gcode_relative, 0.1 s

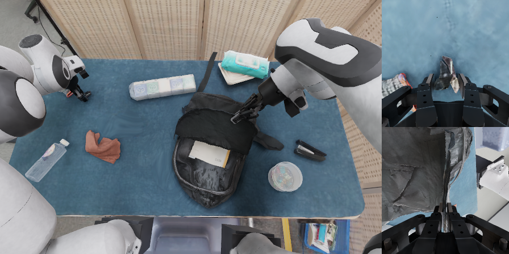R 415 -127 243, -34 60 -73, -80 21 55, 5. L 562 527 21, 0 0 -100, -73 -69 0, 36. Camera 135 1 841, 36 2 -93, 9 -100 1

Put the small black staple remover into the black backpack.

T1 G91 G1 X0.0 Y0.0 Z0.0 A0.0 B0.0 C0.0 S0.0
T2 G91 G1 X-1.0 Y0.1 Z4.3 A0.1 B0.0 C-0.7 S0.3
